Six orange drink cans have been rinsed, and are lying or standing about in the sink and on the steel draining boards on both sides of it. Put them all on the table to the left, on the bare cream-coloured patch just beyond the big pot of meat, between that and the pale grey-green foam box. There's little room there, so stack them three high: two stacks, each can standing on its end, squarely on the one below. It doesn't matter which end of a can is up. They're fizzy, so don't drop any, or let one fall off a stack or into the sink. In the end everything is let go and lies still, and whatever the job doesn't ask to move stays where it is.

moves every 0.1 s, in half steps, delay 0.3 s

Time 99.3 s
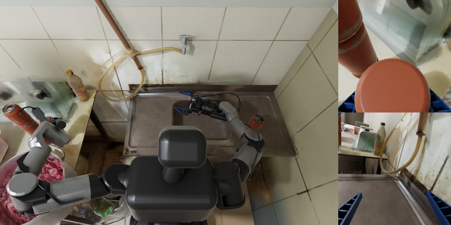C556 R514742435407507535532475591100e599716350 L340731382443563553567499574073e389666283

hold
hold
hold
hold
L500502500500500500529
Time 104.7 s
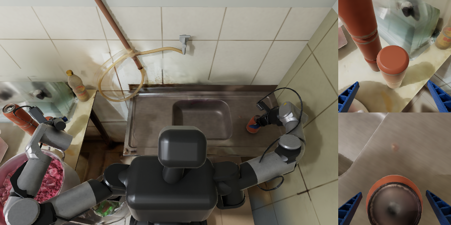C556 R638764408476591535583500556100e623686328 L355710369443563553567499574100e397663266

R500500500500500500479
R500500500500500500479
R500500500500500500479
R500482498
R498464498
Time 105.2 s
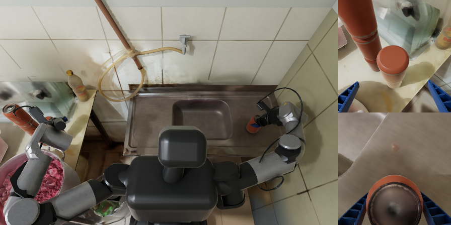C556 R638764408476591535583500556073e623685328 L355710369443563553567499574100e397663266

R490426491
R483400483
R490430491
R498472502
R498496502
R498498502
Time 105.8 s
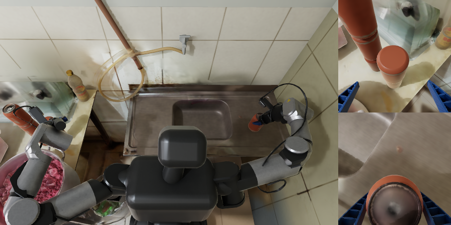C556 R636752405477591534583500556073e624679323 L355710369443563553567499574100e397663266

R498498502
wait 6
R481500509500498502490e498504508
R430506534499492510490e490512530
R358508567499482518490e479522557
R289502585499470524490e464528582
R239488584497462526490e447524597
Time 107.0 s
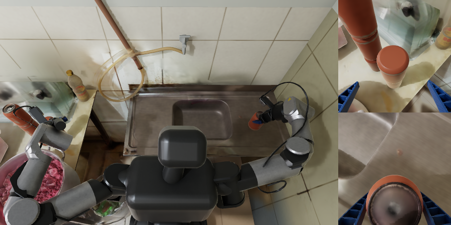C556 R633750407475590535582501557073e623678325 L355710369443563553567499574100e397663266

R206472566495456524490e428516606
R195454540495452518490e412504603
R205444508497452512490e403492593
R233444480498456506490e400482577
R280450460498460502490e405478559
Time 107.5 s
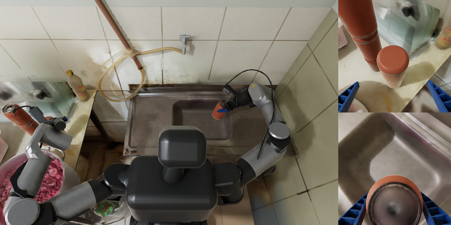C556 R574747424450584521562518577073e611683345 L355710369443563553567499574100e397663266

R338462457498468498490e422480542
R404478469498482498490e451486523
R461492486500492498490e479494509
R494500498
hold
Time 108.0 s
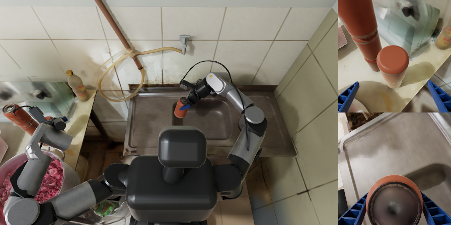C556 R517735418443582500532522592073e590680361 L355710369443563553567499574100e397663266

hold
hold
L504500508500502502500e498498506
L514500533500510506500e491496520
L534504568497524512500e482490543
L559512601495536516500e475488565
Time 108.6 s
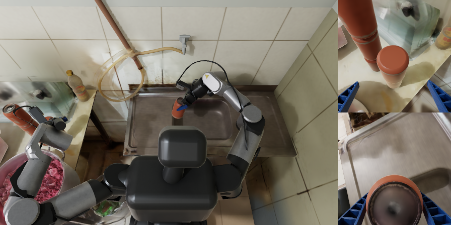C556 R517735418443582500531522592073e588679362 L355710369443562553568499574100e396662269

L587522625495548518500e471490585
L623534641495558518500e471496601
L657550643497566518500e472506613
L695564637497572512500e475520623
L728578614498576506500e481534627
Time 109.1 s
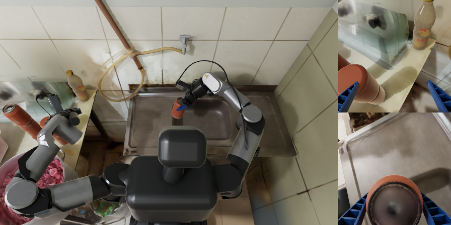C556 R517735418443582500531522592073e588679362 L369711391453557567585510551100e392662281

L754582588502580500500e491548626
L770582552504580494500e500560620
L775572519505576488500e508574613
L767562484503572480500e515584601
L747544457505566476500e521586585
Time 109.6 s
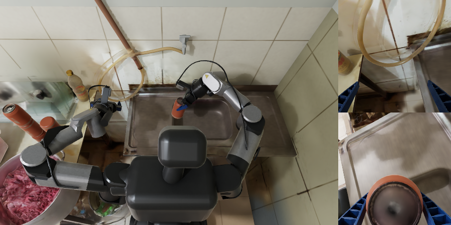C556 R517735418443582500531522592073e588679362 L424727421501553585598518488100e387669311

L717524442505556476500e524582569
L684510434505548476500e527576556
L648498438505538478500e524564541
L603496449503526484500e521550527
L562496467503516490500e513530515
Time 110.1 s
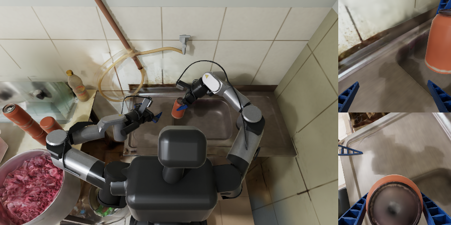C556 R517735418443582500531522592073e588679362 L491737413560540569574505433100e392689333

L525500485500508496500e506514504
L506502494
hold
hold
hold
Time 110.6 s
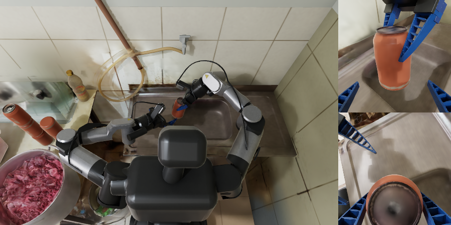C556 R517735418443582500531522592073e588679362 L505736406572534561565501424100e395697339

L515510519500498498500e515518517
L553530557e551546553
L588548575e584558579
L585542557e579542566
L543520524e540518530
L510504507
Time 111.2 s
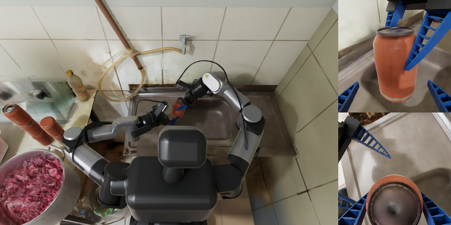C556 R517735418443582500531522592073e588679362 L511740413571534562565500424100e400702344

hold
hold
hold
L502500500500500500460
L502500500500500500460
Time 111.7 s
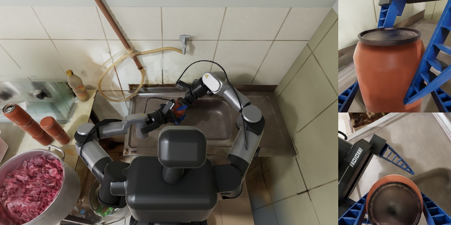C556 R517735418443582500531522592073e588679362 L519744418571534561565500424100e409706351

L502500500500502500464
L500500500500502500480
L500500498500500500480
L500500498500500500480
hold
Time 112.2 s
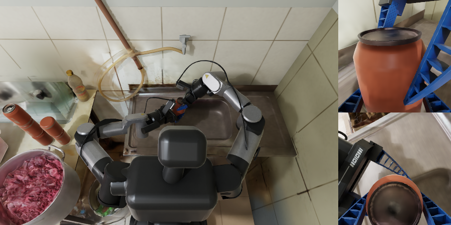C556 R517735418443582500532522592073e588679362 L519744418572534561565500424072e409706351

hold
hold
hold
R498500500500500500530
R498500500500500500530
R500500500500500500523
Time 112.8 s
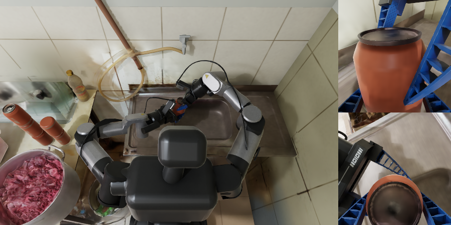C556 R517735418443582500531522592073e588679362 L519744418571534561565500424072e409706351

R502502500500502500505
hold
hold
hold
R524482497
